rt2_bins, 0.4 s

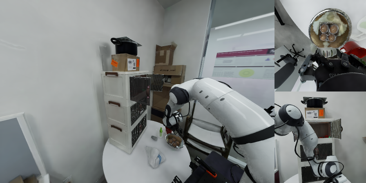R 488 -339 135, -22 -27 -94, 98 -7 -21, 74. Camera 71 404 831, 84 -48 -26, -50 -87 -2

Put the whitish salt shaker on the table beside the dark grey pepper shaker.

0 128 128 129 127 128 129 156
